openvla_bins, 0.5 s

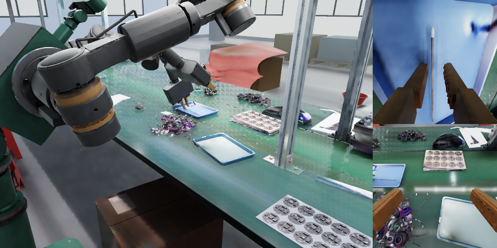R 69 -144 1047, 61 38 70, 64 28 -71, 71. L -3 -93 1438, 33 75 57, 74 -58 34, 15. Camera 479, 0 -93 -38

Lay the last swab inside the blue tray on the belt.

128 128 128 128 128 128 254 98 74 124 124 142 144 71
